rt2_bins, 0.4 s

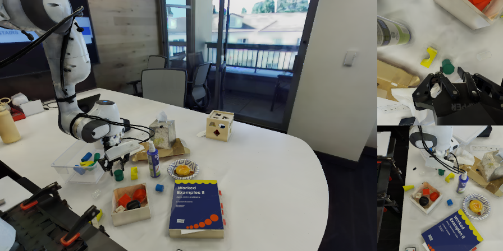R 469 119 48, 1 7 -100, -96 28 1, 51. Camera 9 -546 638, 77 46 -44, 51 -86 -2

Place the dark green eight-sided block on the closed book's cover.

0 128 128 124 128 128 128 104
